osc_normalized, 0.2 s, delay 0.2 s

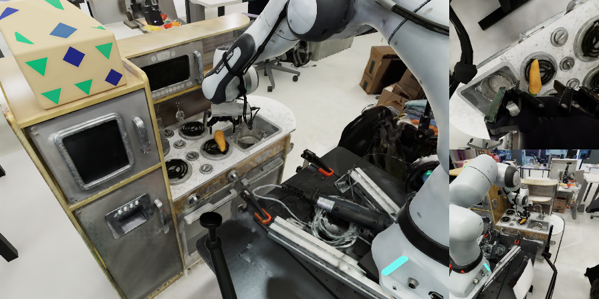R 706 -32 144, 4 4 -100, 43 90 5, 84. Camera 2 465 798, 61 -44 -65, -59 -81 0

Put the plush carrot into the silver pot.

[0.005, -0.001, -0.042, -0.008, -0.002, -0.001, -1.00]
